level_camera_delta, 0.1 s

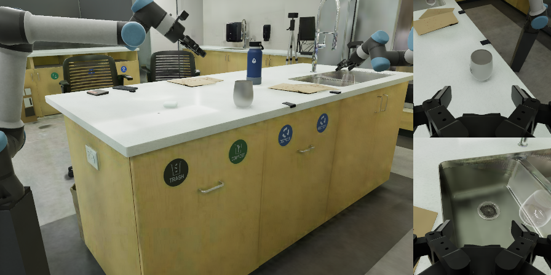R 781 239 1824, -27 64 72, 93 -3 37, 85. L -22 99 1278, 75 63 18, 23 0 -97, 85. Camera 325, 0 33 94, 100 1 0

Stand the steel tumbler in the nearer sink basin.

R416489424494490495501 L462483491500500501501
